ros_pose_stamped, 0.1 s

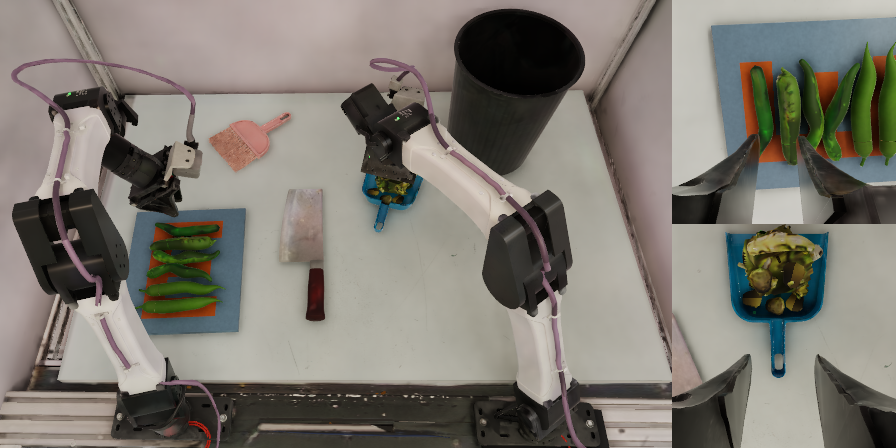R 424 -72 156, 58 -17 -80, -28 -96 0, 45. L 352 324 149, -1 -57 -82, -100 0 1, 26. Camera -174 6 968, 51 3 -86, 2 -100 -2
right_pose: {position: {x: 0.4236, y: -0.0725, z: 0.1556}, orientation: {x: 0.938, y: -0.135, z: 0.315, w: 0.047}}
right_gripper: {position: 0.0445}
left_pose: {position: {x: 0.3518, y: 0.3235, z: 0.1488}, orientation: {x: 0.677, y: -0.671, z: 0.209, w: 0.216}}
left_gripper: {position: 0.0259}

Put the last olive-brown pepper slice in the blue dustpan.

finished: true
